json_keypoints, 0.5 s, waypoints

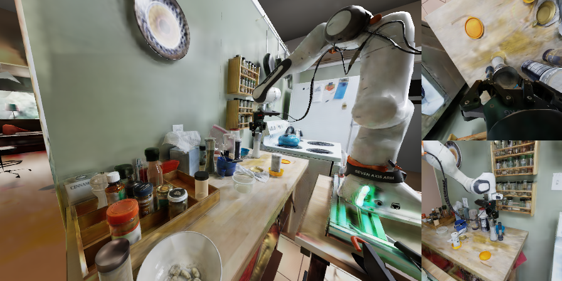R 518 -194 168, 0 0 -100, 39 92 0, 64. Camera 109 742 316, 67 -72 -19, -73 -68 1
{"arm": {"points": [518.1, -193.6, 287.7, 502.0, -232.4, 167.7, 534.8, -154.7, 167.8]}}

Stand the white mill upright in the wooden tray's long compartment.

{"arm": {"points": [500.7, 3.5, 383.5, 495.4, -18.0, 263.5, 506.3, 24.8, 263.5]}}
